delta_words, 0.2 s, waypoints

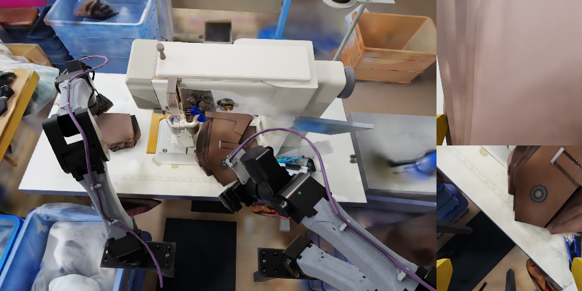R 71 684 267, -38 82 42, 74 0 67, 93. L -428 794 549, -26 95 16, 60 3 80, 93. Camera 864, 2 87 49, 100 -2 0

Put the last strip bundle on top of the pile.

R right 0 open 1 L right 4 up 24 cw 1 tipright 1 open 1
